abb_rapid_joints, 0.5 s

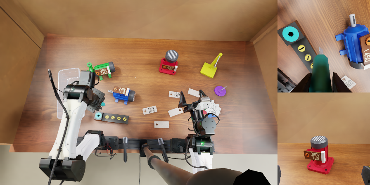R joints 0 1 2 1 -9 3, 242 -223 224, 99 15 3, 16 -99 -7, 95. L joints -2 62 60 -78 2 -63, 184 237 194, 16 -5 -99, 87 -47 17, 22. Camera -37 23 930, 36 2 -93, 4 -100 -1
T_ROB_R: MoveAbsJ [0.4,0.5,1.8,0.5,-9.2,3.5], vmax, fine, tool0;
T_ROB_R: g_MoveTo 94.6;
T_ROB_L: MoveAbsJ [-1.8,61.7,59.8,-78.4,2.3,-63.3], vmax, fine, tool0;
T_ROB_L: g_MoveTo 21.7;

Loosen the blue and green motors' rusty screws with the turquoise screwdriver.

T_ROB_L: MoveAbsJ [8.1,64.1,55.3,-79.6,-0.7,-49.9], vmax, fine, tool0;
T_ROB_L: g_MoveTo 0.0;
